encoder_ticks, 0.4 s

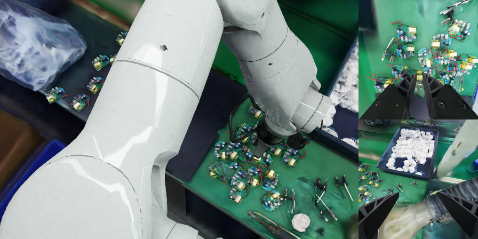R joints -21 12 0 -131 96 37 -20, 357 -316 229, 53 14 -83, 25 -97 -1, 89. L joints -11 -79 55 -95 -80 35 -11, 356 77 62, 1 -1 -100, -100 -1 -1, 19. Camera 39 141 805, 31 20 -93, 55 -83 0
1807,2184,2046,561,3139,2464,1825,89,1920,1154,2677,964,1138,2443,1919,19

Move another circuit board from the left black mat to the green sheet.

1807,2184,2046,561,3139,2464,1825,89,1969,1129,2678,1009,1141,2436,1926,0
